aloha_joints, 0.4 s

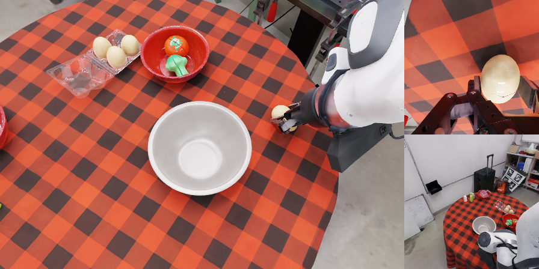R joints 55 49 -25 -125 -4 151 135, 421 143 29, -8 -45 -89, 99 -13 -3, 50. Camera 786 261 599, -32 -32 -89, -73 69 1
[0.956, 0.848, -0.432, -2.183, -0.065, 2.633, 2.356, 0.56]

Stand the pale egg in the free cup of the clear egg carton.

[0.958, 0.877, -0.436, -2.140, -0.065, 2.626, 2.368, 0.64]
